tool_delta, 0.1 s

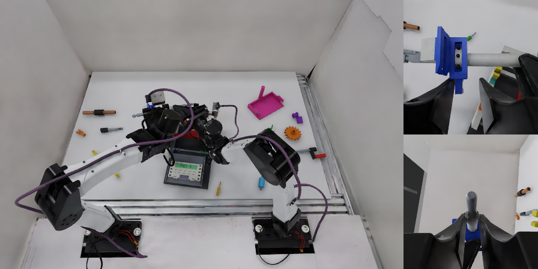R -93 733 570, -56 -13 82, -5 99 12, 16. L -164 733 523, -27 35 89, 96 2 29, 35. Camera 946, 0 85 53, 100 0 0

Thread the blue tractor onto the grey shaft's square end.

R504503500499501499484 L494495478501500500499
